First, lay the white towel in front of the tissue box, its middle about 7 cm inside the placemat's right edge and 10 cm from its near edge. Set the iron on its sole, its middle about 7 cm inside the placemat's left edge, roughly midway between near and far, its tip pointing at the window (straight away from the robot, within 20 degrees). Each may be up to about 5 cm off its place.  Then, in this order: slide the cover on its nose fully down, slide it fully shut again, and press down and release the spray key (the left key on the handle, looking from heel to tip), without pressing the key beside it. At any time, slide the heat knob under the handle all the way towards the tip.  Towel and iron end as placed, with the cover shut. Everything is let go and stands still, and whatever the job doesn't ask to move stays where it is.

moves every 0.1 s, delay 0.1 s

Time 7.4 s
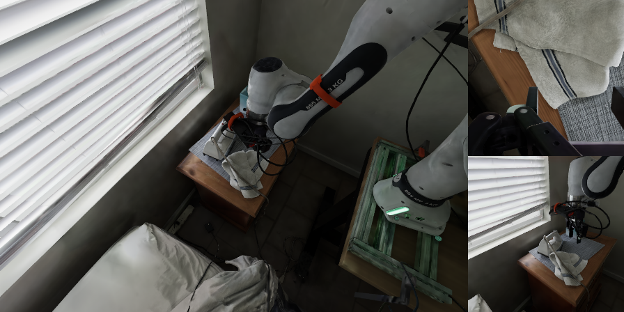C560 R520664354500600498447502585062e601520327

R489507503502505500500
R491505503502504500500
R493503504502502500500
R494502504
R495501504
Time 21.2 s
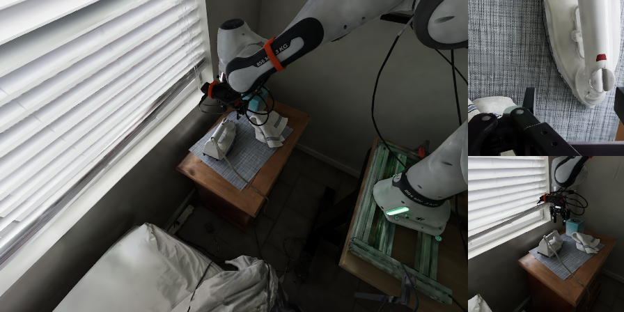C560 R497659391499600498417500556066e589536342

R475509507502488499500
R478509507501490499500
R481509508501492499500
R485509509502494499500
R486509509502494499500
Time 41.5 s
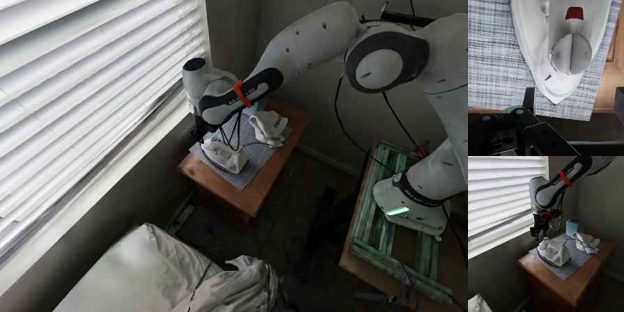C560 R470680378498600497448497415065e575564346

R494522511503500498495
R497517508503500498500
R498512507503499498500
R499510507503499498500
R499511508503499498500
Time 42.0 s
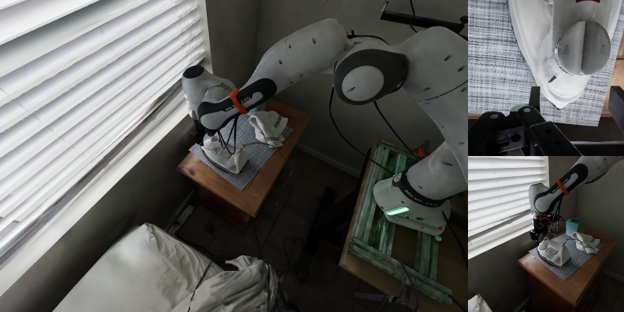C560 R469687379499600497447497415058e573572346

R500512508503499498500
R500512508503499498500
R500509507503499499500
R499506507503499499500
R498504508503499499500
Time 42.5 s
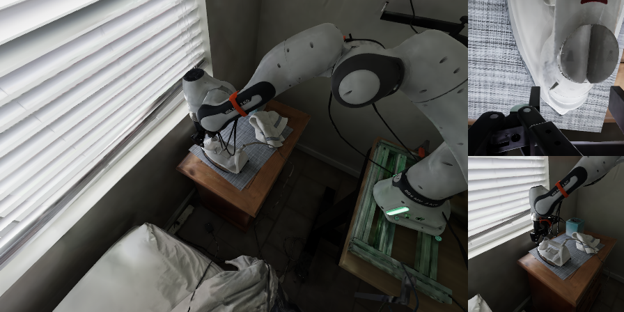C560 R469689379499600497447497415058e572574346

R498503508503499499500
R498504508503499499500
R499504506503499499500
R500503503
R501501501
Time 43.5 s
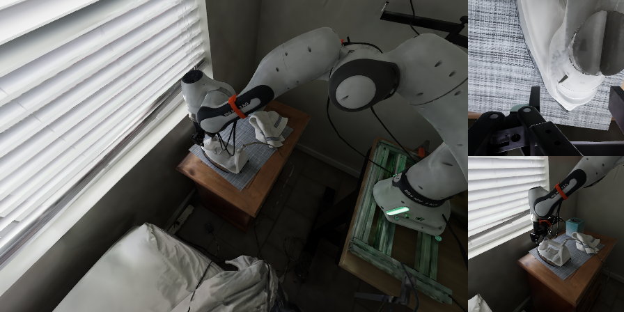C560 R469690381500600500448500415058e571575346

hold
R501500499500501500460
R501500499500501500460
R501500499500501500460
R501500499500501500460
R501500499500500500464
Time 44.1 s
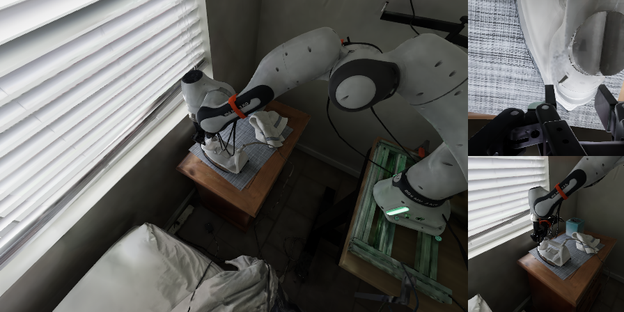C560 R469690381500600500448500415035e571575346

R501500499500500500468
R501500499500500500468
R501500499500500500468
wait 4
R499504500
R496507502
R494511503
R493514504
R492516505
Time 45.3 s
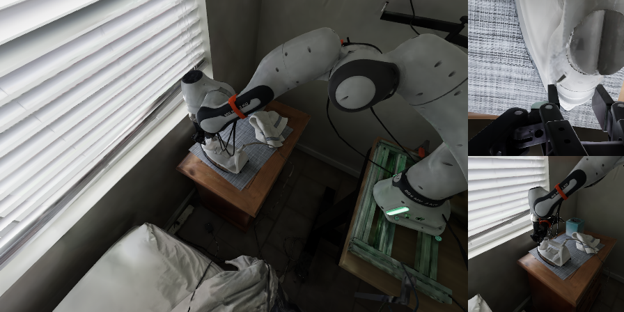C560 R468691381500600500448500415032e571576345

R492515504
R492515504
R492515504
R492515504
R493513503
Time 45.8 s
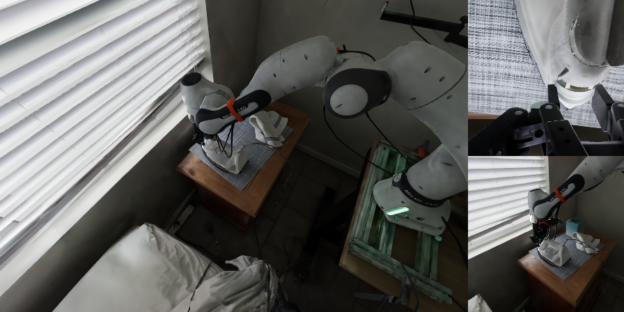C560 R467694382500600501447500415032e570581345

R494511502
R495509501
R495509501
R495509501
R495509501
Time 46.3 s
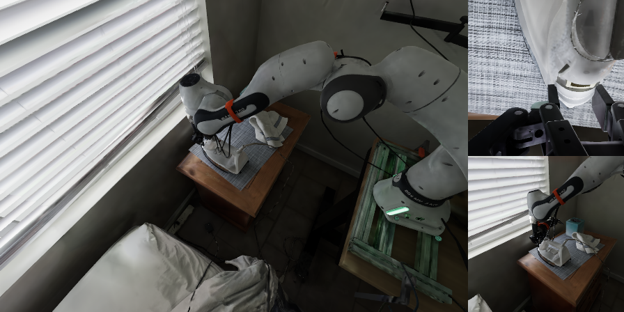C560 R466695383501600501446501416032e570583345

R495508501
R495508501
R495508501
R497506500
R498503499
R501499498
R503495496
R506492495
R508488494
R510486494
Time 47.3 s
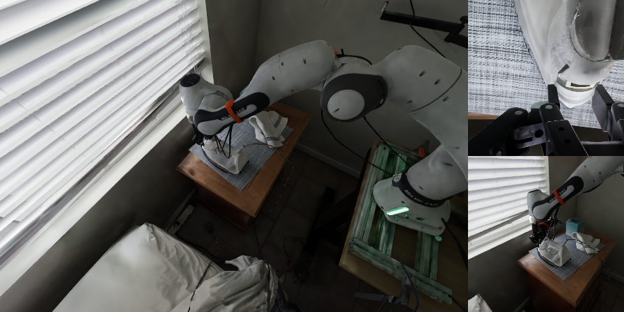C560 R466694382500600501447501415032e570582345

R511484494
R509487496
R508490497
R506492498
R505494499
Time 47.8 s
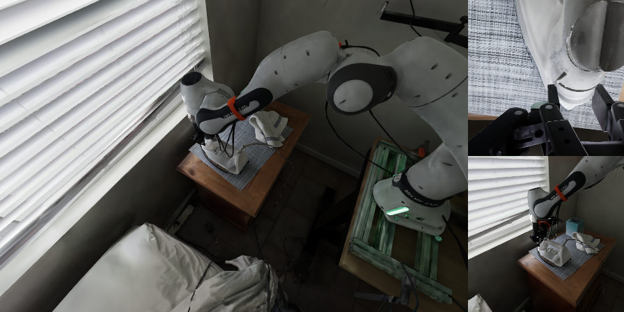C560 R468692381500600501447501415032e571577345

R504495499
R504496499
R503496500
R503497500
R502498500
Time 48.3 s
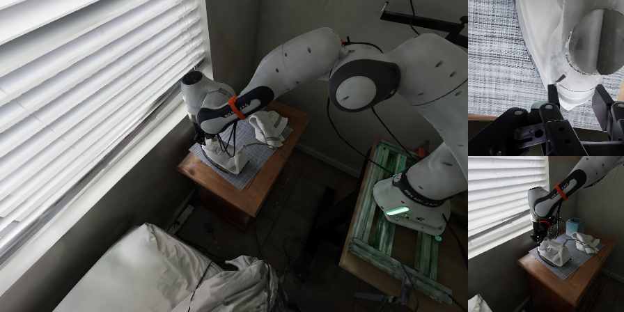C560 R469691380500600501447501415032e571575345

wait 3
R498499500
R498499500
R498499500
R498499500
R498499500
R498499500
R498499500
R498499500
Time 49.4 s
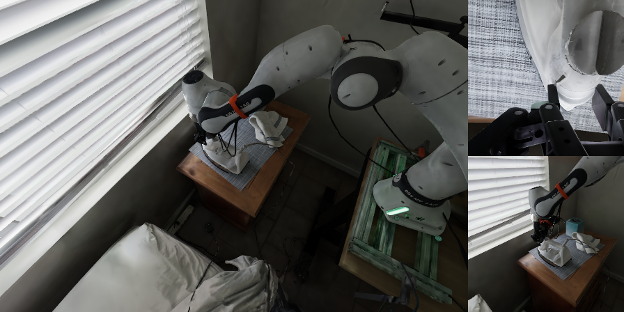C560 R470690380500600500447501415032e572574345

R498500500
R498500500
R498500501
R498500501
R498500501
R498500501500500500514
R498500501500500500514
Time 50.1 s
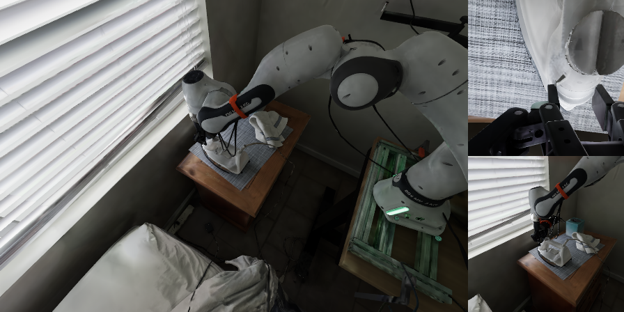C560 R470690380500600500448500415032e572574345

R498500501500500500514
R499501500500501500508
R501503499
R502504498
R502504498
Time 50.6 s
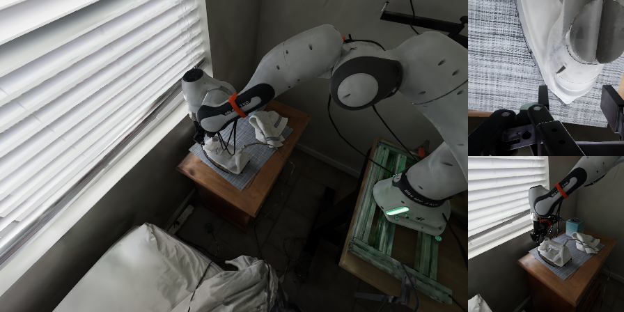C560 R469689381499600500448500415046e572574345

R502504498
R502504498
R501503499
R501502499
R498488501
R496474503
R498454499500501500470
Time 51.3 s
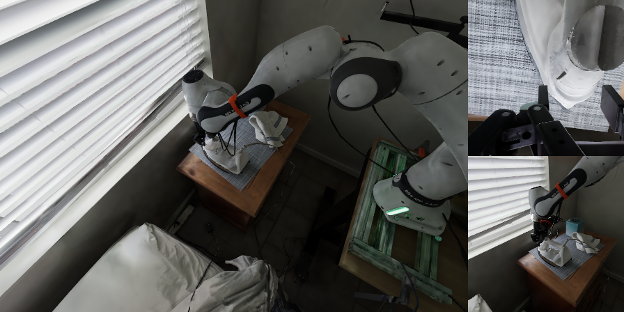C560 R469690381500600500448500415046e572573345

R502437494500500500470
R513439485500500499460
R525449477500500499466
R532469476500500498475
R533485479500500498485
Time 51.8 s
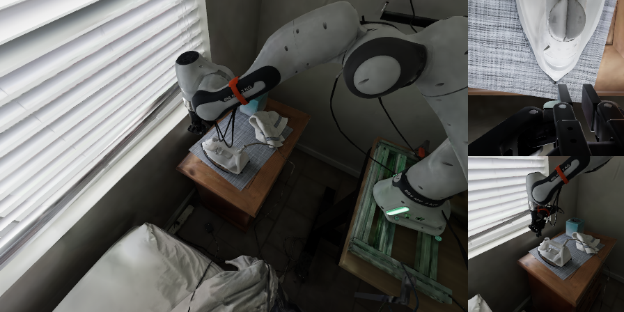C560 R468673378499600500448500415011e574563344

R529494484500501500494
R523498488
R519498491
R515496493
R511497495
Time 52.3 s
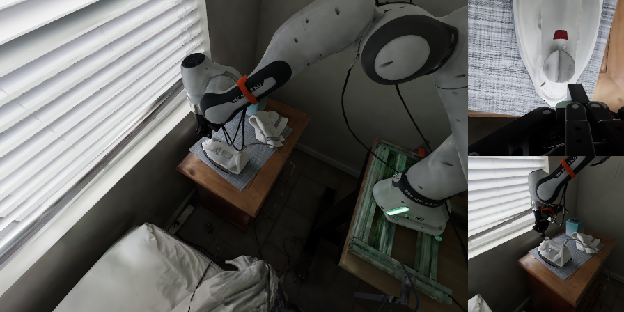C560 R475672373502600500448501415000e577554343

R508499496
R506500498
R505499499
R504497500
R503495501
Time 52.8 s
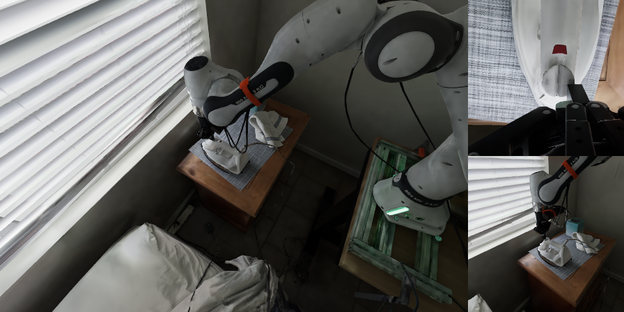C560 R477674372502600499448501415000e577553343

R503495501
R503495501
R503495500
R503496499
R502497499
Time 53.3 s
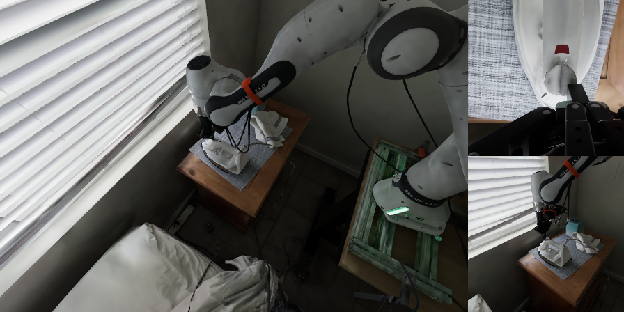C560 R477673372500600500447500415000e578552343

hold
hold
hold
R498501500
R498501501
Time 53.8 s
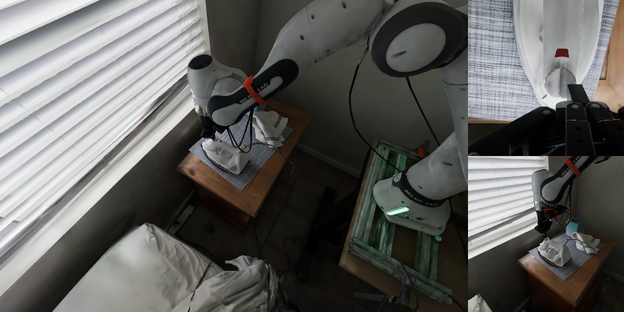C560 R478672372500600500447500415000e579550343

R498501501
R499501501
R499501501
R499501501
R499502501
R499502501
R499502500
R498502500
R498502500
R498502500
R498501500
R498501501
R498500501
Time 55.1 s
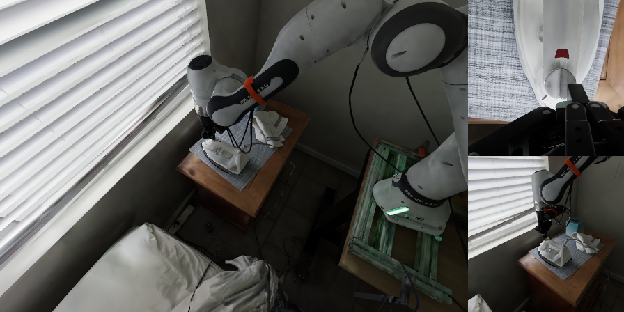C560 R478672372500600500447500415000e579551343

R498500501
R498502500
R499504498
R499507498
R499509499
R499507499
R499507500
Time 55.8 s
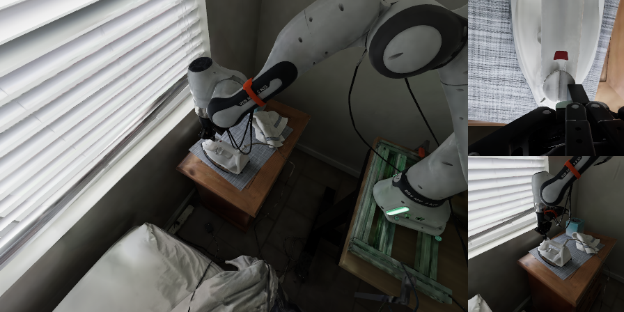C560 R478674371500600500447500415000e579551343

R499509500
R499509500
R499511500
R499512500
R499510500
R500509500
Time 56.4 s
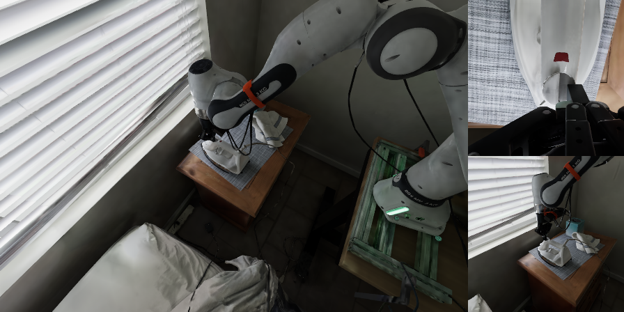C560 R478676371500600500447500415000e578552343

R500507500
R500507500
R500507500
R500507500
R500507500
R500507500
R500501500
R500496500
R501482499
R501469499
R509454495500499499530
R518442490499500498530
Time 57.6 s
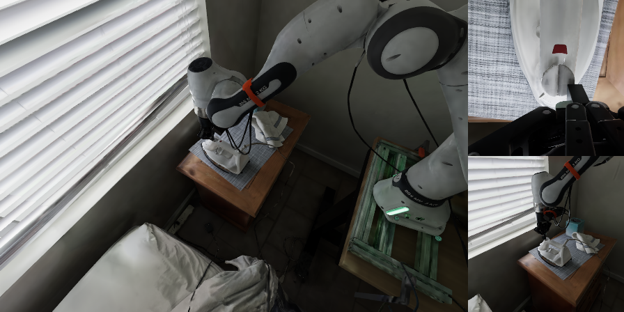C560 R476673372498600501447500415002e579551343

R531437483499500497540
R542435478498500497540
R544446478498500497540
R542457480498500497540
R536473484498500497540
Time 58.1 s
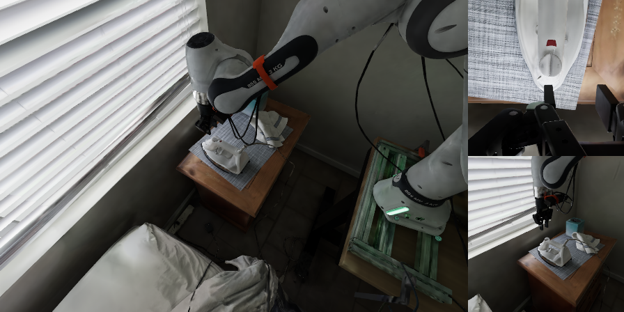C560 R479654369497600502448500415042e585539339

R529485488497500497540
R523492490497500497532
R519494492497500497523
R516494492497500498514
R515492492497500498506
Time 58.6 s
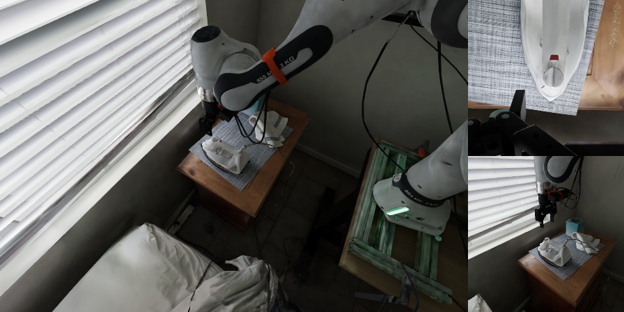C560 R484651367499600502448501415084e589534337

R513492494
R510493496
R506495498
R503499499
hold
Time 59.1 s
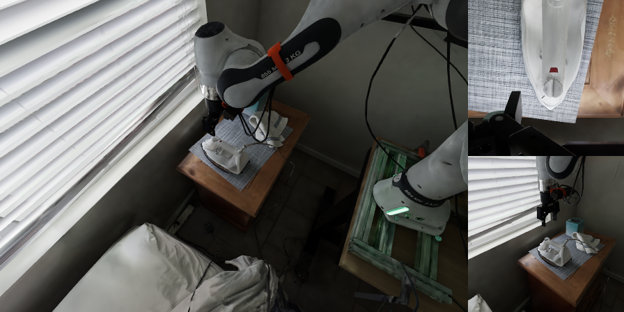C560 R488648365500600500447500415087e591531336

R498502501
R497502501
R497501501
R497501501
R497501501
R497501501
R497501501
R497501501
R497501501
R497501501
R497501501
R497501501
R497501501
R498501500
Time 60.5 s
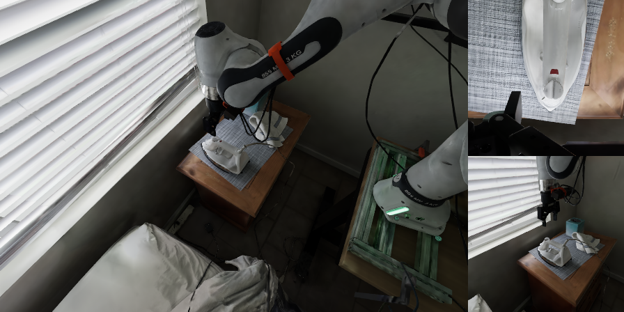C560 R488648365500600500448500415087e591531336

hold
hold
hold
hold
hold
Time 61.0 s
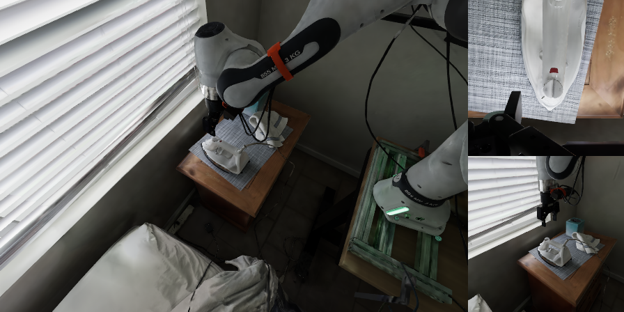C560 R487649365500600500448500415087e591531336

hold
hold
hold
hold
hold
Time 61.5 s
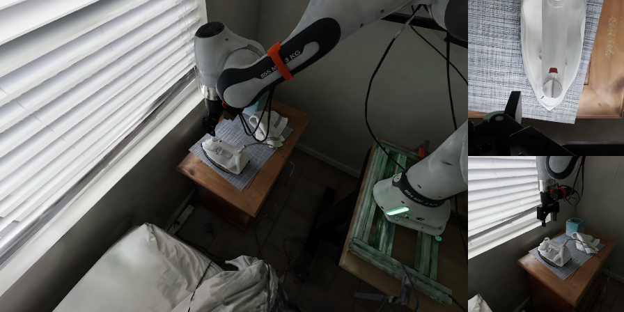C560 R487649365500600500448500415087e591531336

hold
hold
hold
hold
hold
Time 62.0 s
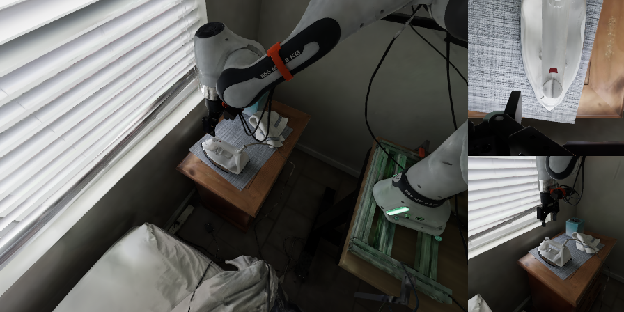C560 R487649365500600500448500415087e591531336

done
